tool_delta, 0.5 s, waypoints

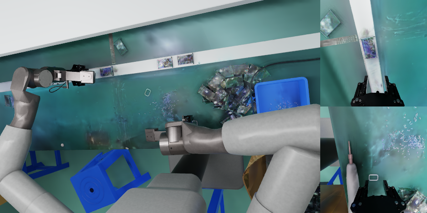R -156 851 -176, -1 100 0, -10 0 99, 39. L -630 830 19, 0 100 0, -6 0 -100, 46. Camera 895, -32 94 -12, 95 32 0

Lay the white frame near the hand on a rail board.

R494495533500500500501 L500500500500500500501
